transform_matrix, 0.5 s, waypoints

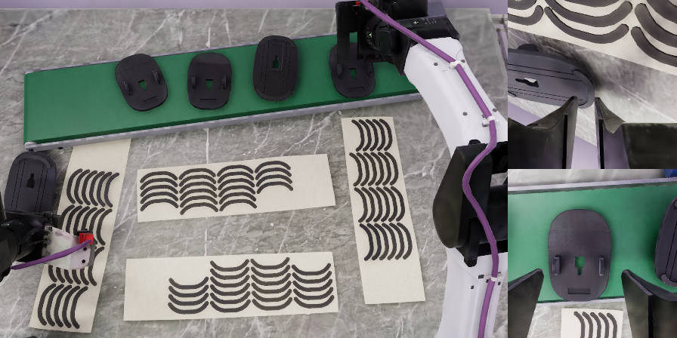R 570 -209 108, 66 8 -74, 13 -99 1, 79. L 246 372 31, 48 -3 -88, -87 9 -48, 18. Camera 2 -5 863, 39 -1 -92, 3 -100 2
right matrix: 0.736 0.128 0.664 0.570 0.099 -0.992 0.082 -0.209 0.669 0.006 -0.743 0.108; gripper: 0.079
left matrix: -0.095 -0.871 0.482 0.246 -0.995 0.090 -0.034 0.372 -0.014 -0.483 -0.876 0.031; gripper: 0.018

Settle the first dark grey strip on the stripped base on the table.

right matrix: 0.737 0.128 0.664 0.570 0.099 -0.992 0.081 -0.209 0.669 0.006 -0.743 0.108
left matrix: -0.146 -0.937 0.318 0.323 -0.989 0.139 -0.046 0.364 -0.002 -0.322 -0.947 0.087; gripper: 0.019
